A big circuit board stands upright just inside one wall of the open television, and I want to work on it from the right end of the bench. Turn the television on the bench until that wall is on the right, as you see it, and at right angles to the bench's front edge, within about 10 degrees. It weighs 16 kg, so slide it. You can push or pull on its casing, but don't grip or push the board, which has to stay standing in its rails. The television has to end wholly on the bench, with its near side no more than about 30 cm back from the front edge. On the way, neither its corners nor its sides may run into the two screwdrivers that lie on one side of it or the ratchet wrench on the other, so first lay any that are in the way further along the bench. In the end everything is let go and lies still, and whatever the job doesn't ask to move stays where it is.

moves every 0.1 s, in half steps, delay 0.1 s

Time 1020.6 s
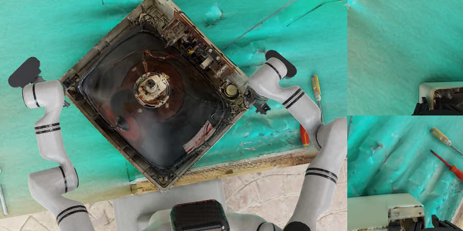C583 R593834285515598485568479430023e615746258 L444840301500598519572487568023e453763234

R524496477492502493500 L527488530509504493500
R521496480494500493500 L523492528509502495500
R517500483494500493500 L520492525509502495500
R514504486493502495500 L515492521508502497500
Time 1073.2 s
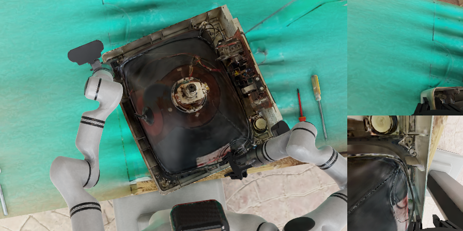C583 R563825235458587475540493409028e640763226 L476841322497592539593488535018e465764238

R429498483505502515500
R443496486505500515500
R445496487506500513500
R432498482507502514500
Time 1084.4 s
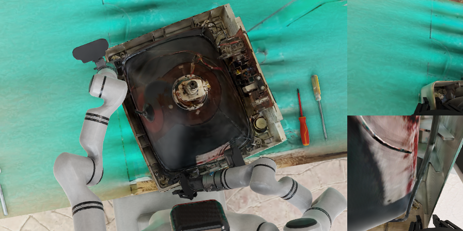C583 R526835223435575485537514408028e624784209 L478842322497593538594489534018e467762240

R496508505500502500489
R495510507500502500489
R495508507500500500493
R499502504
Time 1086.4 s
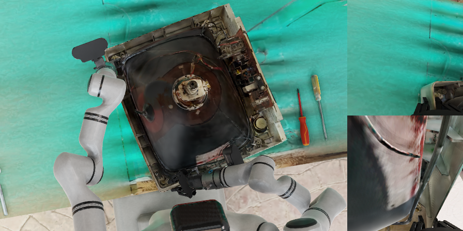C583 R526836224435574485537514408019e623785209 L478842323498593537594488533020e468761241

R489492560514510503500 L575482523508508484500
R494488560514512503500 L574486525508508484500
R494488560514512503500 L573486527508506484500
R492492559513510505495 L573480522508506484500
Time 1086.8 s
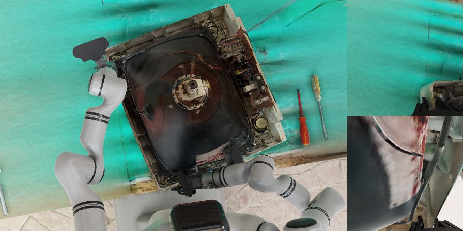C583 R526835225435575485537514408021e623785210 L479842323498593538594488533022e468761241

R488494564515512506500 L572478520508508484500
R489494560514512503500 L571478522510508485500
R486496568516514504500 L572482524510508487500
R490494563514512503500 L573484527510508487500
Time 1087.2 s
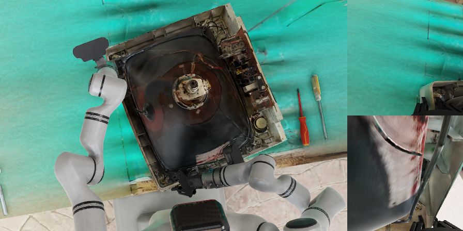C583 R525835225435574485537514408021e623785209 L479842323499592538594488533023e468761241

R491494561514512503500 L573482527510508487500
R491494561514512503500 L573486527510508487500
R491496567514514503500 L581484530510508485500e516496504
R490496563514514503500 L586484532513510484500e514500503
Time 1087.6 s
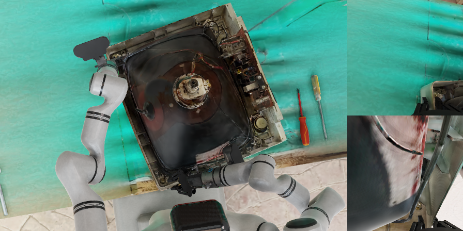C583 R525834225434574485537515408019e623785209 L479841324498592538594489532019e468760241

R489500571514516503500 L589484535514510482500e516500502
R496496565514514501500 L593486537514510482500e520500504
R499494573514514501500 L581486528512508485500
R500494566514514501500e505496510 L615490547516512481500e532498506
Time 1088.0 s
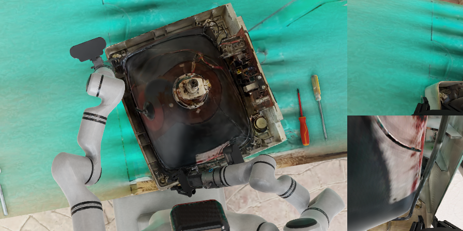C583 R525834226434574486536514408022e622785209 L479840325498592540594488532019e467761241

R496498565514514501495 L582490526510510487500
R497498563514512501494 L616494544516512481500e531498508
R497498563514510501494 L598494530513510484500e520500504
R498496564514512501494 L600496531511510483500e526500504
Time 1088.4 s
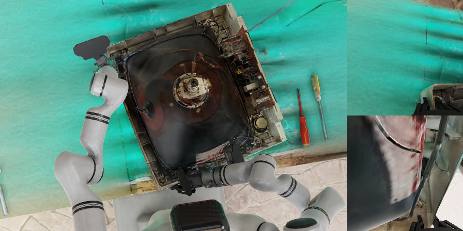C583 R525834226434574486535514407023e623785210 L479840326497591542594489531019e468761241

R502492565514512501504 L586494523510510485500
R503492570516514502500 L590490518509510482500e514504501
R500494565514512501500 L583492520508508484500
R499494562514512501500 L596492523509510482500e518500503
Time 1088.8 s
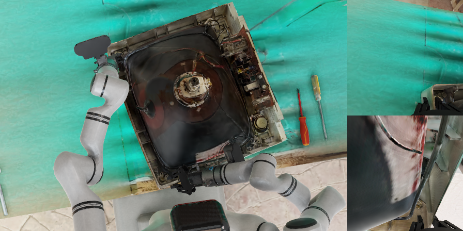C583 R525833227434574487535514407023e623785210 L479839328497590543595489530019e468761241

R499494562514512501500 L584492516508510486500
R495498567514514501500 L590494516508510484500e510500502
R493500562514512501500 L582494515508510484500e508500501
R494500558514512501500 L586488510506508479500
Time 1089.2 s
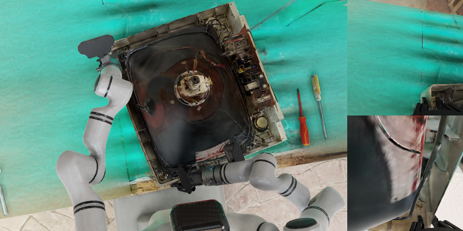C583 R525833228434574488534514407022e623785210 L480839329496589545595490528021e469761241

R494500560514512501500 L579490512507508483500
R491502567514514501500 L577488511507508483500
R495498562512512503500 L578488514507508483500
R493506583517516500500e494504504 L578486514507508483500
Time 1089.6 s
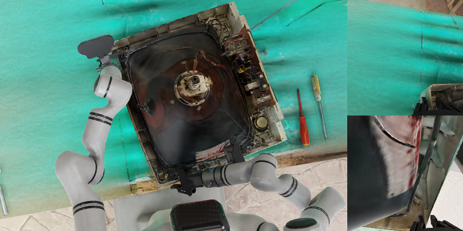C583 R525832227433573487534514407018e623785210 L480839329496589546595489528023e468761241

R493508579517516500500e492504503 L578484514508508484500
R496514587516518498514e491504505 L580482514508508484500
R506506567513514499500 L580486516508510484500
R503524602519520495494e491504507 L581488519508510486500
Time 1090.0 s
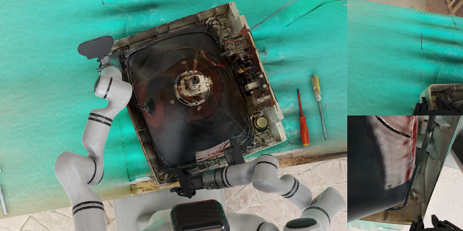C583 R525830230432573490532517407031e623785210 L481839329496588547595489528023e468761240

R500518565512512496487e491504507 L581486519510510487500
R503532589516518493491e488506508 L581480519510510485500
R500510532505506498500 L581474517510512485500
R498502493 L582472515510512485500
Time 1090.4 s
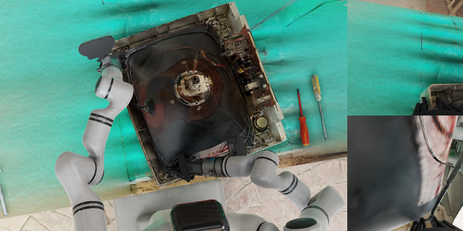C583 R524832239432574498526522406017e622785211 L481839329496588547596490527024e468762240

R500502494 L583474520510510485500
R498506493 L594474524511512483500
R497510492 L587476524510512485500e507494505
R496510494499500497500 L586478527511510483500e509492506
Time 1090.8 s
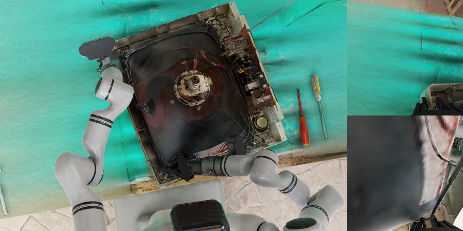C583 R524832239432573498526521406017e622785211 L480839329495588548596491526023e467762240

R498508495 L597478532513510479500e511494504
R497508497 L598476534514512480500e511496504
R495510496 L597480538514510480500e517496507
R497510497498502499500 L603480543517510479500e521496506
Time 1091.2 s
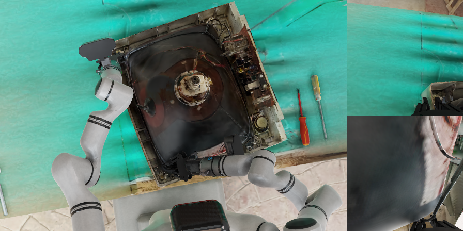C583 R523833239432574498526521406017e621786211 L480837328496588548596491525018e466762239

R499510497 L597482538516510482500e521496506
R500512489497500497500 L579476523512510485500
R502512484 L580476525513512484500e506502500
R504512480497496497500 L566480517510510487500
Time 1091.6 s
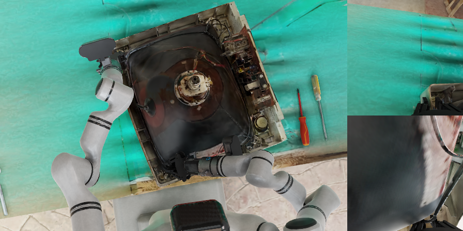C583 R522834239433574498525521406017e620786211 L480838329495587549596491526021e465762239

R502514479494496498500 L559478515508508486500
R500514478494496498500 L553478512507506488500
R500514478494498498500 L546484514506506490500
R500512478 L542490514505506493500
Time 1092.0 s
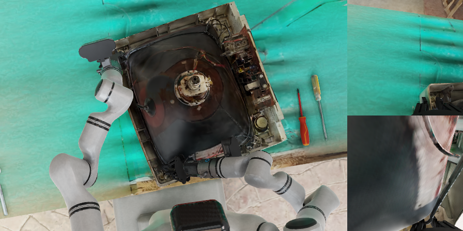C583 R522835236433574496527519406017e620787210 L481838329496587550596490526022e464762239

R500510483 L541492516505506493500
R501506487 L543492517506506491500
R497506490e501498509 L542488514506506491500
R497510490e503498510 L542488514506506490500
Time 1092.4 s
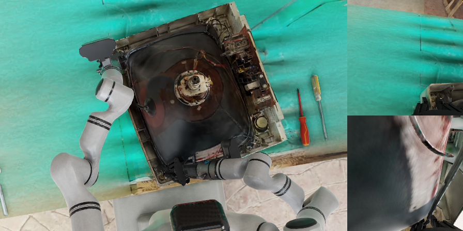C583 R521836235433574496526518405017e619787210 L480838329495587549596491526021e465762239

R499512491 L540488514506506490500
R500500500500500500500 L500500500500500500500
R500500500
L504498501
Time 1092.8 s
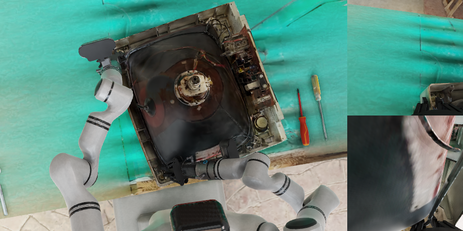C583 R520836236432573496526519405016e620787211 L480838329496587549596490526020e464762239

R502506494 L506498502
R502506494 L506498502
R505506493 L506498502
R504506495 L506498502
R504504495 L506498502
R503504497 L506498502
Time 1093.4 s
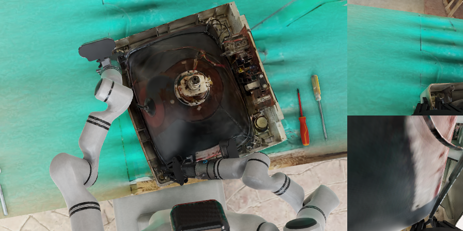C583 R520836236432574496526519405016e620787211 L480838329495587549596490526019e464762239

L506498502
L506498502
L506498502
R501482498 L506498502
R502462494 L506498502
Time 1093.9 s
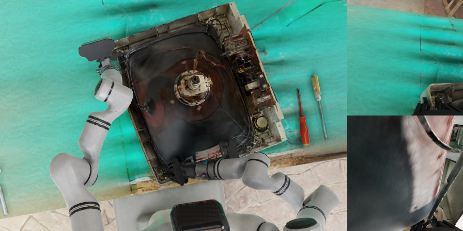C583 R521836235433574496526518405016e620786211 L480838329495587549596490526019e464762239

R500452494 L506498502
R501454492 L506498502
R509456495 L506498502
R517460496499498497500 L506498502
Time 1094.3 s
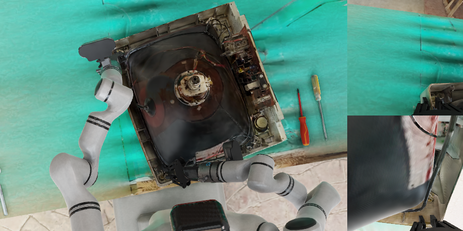C583 R522826234433574496526518405016e621785215 L480838329495587549596490526019e464762239

R542478502495496491500 L506498502
R561490505492494488500 L506498502
R555498507494498489500 L506498502
R554496506494498489506e518482516 L506498502
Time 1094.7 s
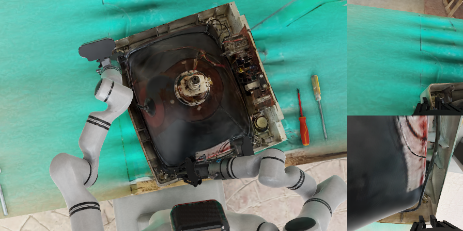C583 R532824235438578492528512405016e625781220 L480838329495587549596490526019e464762239

R564496506490496487506e521478517 L506498502
R562498507492496488500 L506498502
R564496508493496486500 L506498502
R568496507491496486500 L506498502
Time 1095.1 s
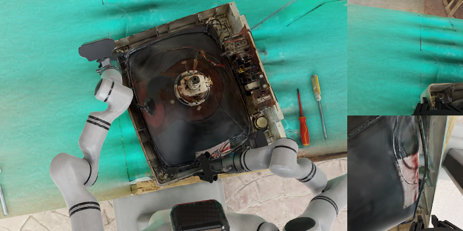C583 R545823237446583485531503405022e630776223 L480838329495587549596490526019e464762239

R564496508492496488500 L506498502
R563496510494496489505 L506498502
R567496511494496487505 L506498502
R562498512494498487500 L506498502
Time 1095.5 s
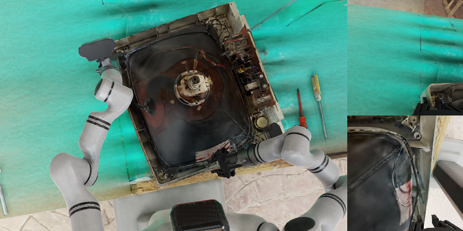C583 R559823239455587479533495406026e635769225 L480838329495587549596490526019e464762239

R561498513494498487500 L506498502
R567496516496496488500 L506498502
R556496516497496490500 L506498502
R554498515497498490500 L506498502
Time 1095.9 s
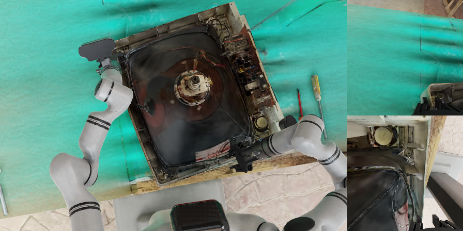C583 R573823242463590476534489406026e639764227 L480838329495587549596490526019e464762239

R561498520500498489500 L506498502
R554498517500498489500 L506498502
R552498516500498489500 L506498502
R558498521500498489500 L506498502
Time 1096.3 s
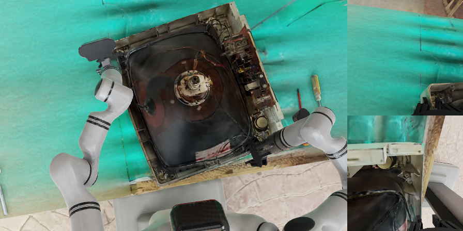C583 R585823246471592475534485407026e641759228 L480838329495587549596490526019e464762239

R553498519500498489500 L506498502
R554498521502498490500 L506498502
R557500520502498490500 L506498502
R553500519500500489500 L506498502
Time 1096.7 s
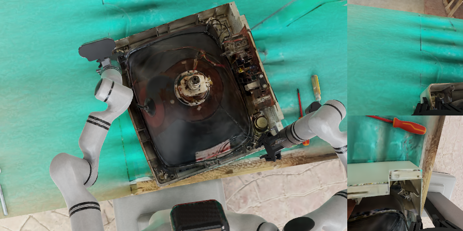C583 R597824250479594475533483407026e643755229 L480838329495587549596490526019e464762239

R526498510 L506498502
R520498508501498496500 L506498502
R525500508501498496500 L506498502
R527500508500498496500 L506498502
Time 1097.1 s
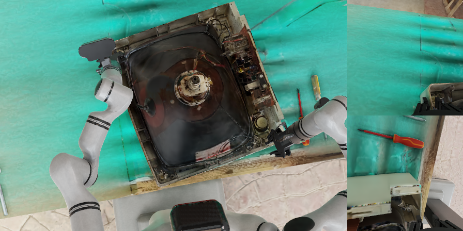C583 R603824252483595475533482407026e644753229 L480838329495587549596490526019e464762239

R519500507500498496500e504482506 L506498502
R512500507e505480504 L506498502
R510498506 L506498502
R511498504501500498500 L506498502
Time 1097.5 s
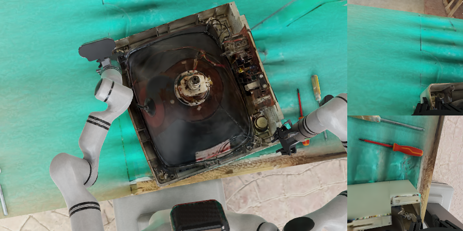C583 R607824254485596475533481408026e645750229 L480838329495587549596490526019e464762239

R511498504 L506498502
R511500504499498497500 L506498502
R507500503 L506498502
L506498502
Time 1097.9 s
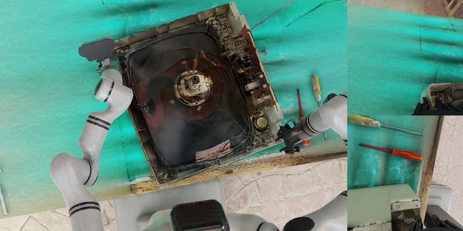C583 R610824254487596475533480408026e645749230 L480838329495587549596490526019e464762239

L506498502
L506498502
L506498502
L506498502
L506498502
L506498502
L506498502
R498512499 L491508501501498498500
R498526499 L478516500501494498500
R497534501 L478520500
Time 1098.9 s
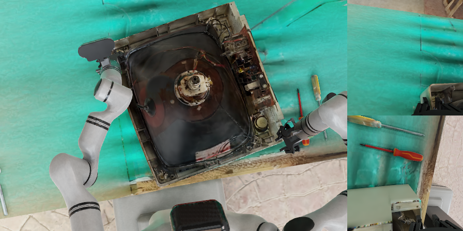C583 R610826255487596475534480408026e644750230 L480838329496587550596489527018e464762239

R497534501 L483522500
R498532499 L489514500
R498530499 L494506498
R498522499 L494504498
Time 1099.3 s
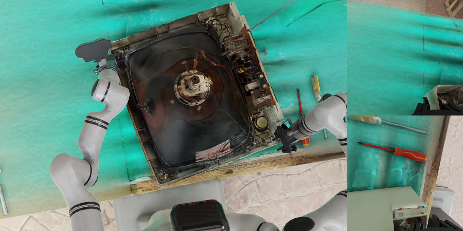C583 R610832255487596475534480408026e644753229 L478841330496587550595489528018e465763239

R500516496500502500496 L493504497
R502514490 L493504497
R502512490 L491504496
R501508492500500500494 L498502499
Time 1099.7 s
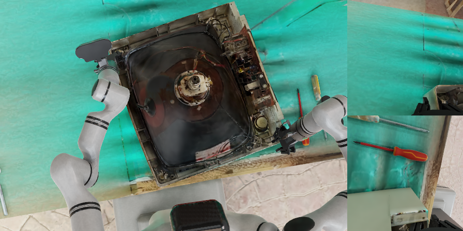C583 R610835253487596475533480408023e644754228 L478841329496587550595489528018e465763239

R503508493500500500494 L506502502
R503508493 L513500505
R503506493 L511500504
R503504493 L506500502
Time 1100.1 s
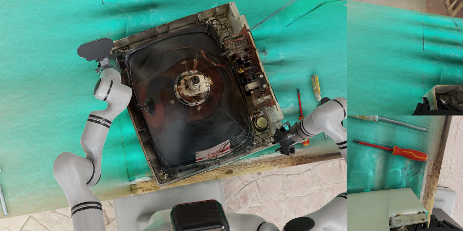C583 R610835253487596475534481408018e644755227 L480841330495587549595489528018e467762240

R503504493
R503504493
R503502493
R503502493
R503502493
R503502493
R503502493
R508502480494500498500 L523494507502502494500
R514500469491500496500 L545492516504506489500
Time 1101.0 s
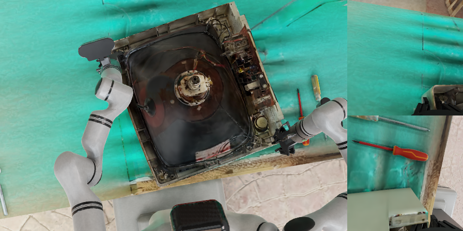C583 R610836253487596476534481408018e644755226 L480841330495587549595489529018e467762240

R519496456487500495500 L561488520507508488500
R524494445483500493500 L577482522508508484500
R525498441481500493500 L581474519510508485500
R526498439481498493495 L584474520510508485500
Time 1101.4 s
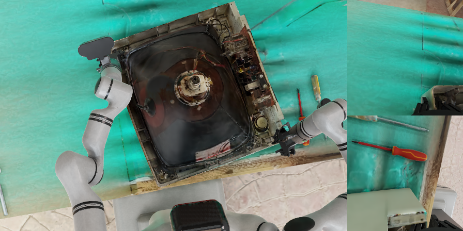C583 R610835252487596476533481408022e644755226 L480841330496587549595488529022e468762240

R525498441481498493495 L583474520508510484500
R528502436481498493495e504504491 L579476518508510484500
R524502439483500495500 L580478521508510484500
R523502440481500495500 L577480522508510486500
